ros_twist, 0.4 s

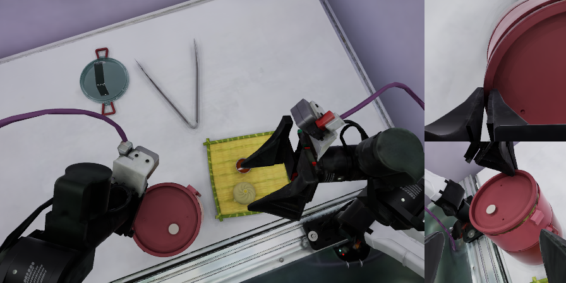R 170 -77 296, 28 96 -1, 82 -25 -52, 82. L 216 143 191, 32 -35 -88, -72 -69 1, 8. Camera 156 -4 755, 22 -8 -97, -34 -94 0

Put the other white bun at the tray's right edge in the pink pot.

right_twist: {linear: {x: 0.000, y: 0.000, z: 0.000}, angular: {x: 0.00, y: 0.00, z: 0.00}}
right_gripper: {position: 0.082}
left_twist: {linear: {x: -0.001, y: -0.002, z: 0.002}, angular: {x: 0.00, y: 0.00, z: 0.00}}
left_gripper: {position: 0.000}
